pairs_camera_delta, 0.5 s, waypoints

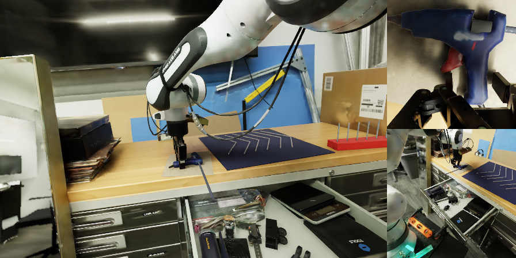R -47 130 704, 7 97 22, 26 20 -94, 51. Camera 298, -7 -97 -23

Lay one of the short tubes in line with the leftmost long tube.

position x=-4 y=-60 z=-13 rotation rx=-0.2 ry=+0.0 rz=+0.1 grip=-1
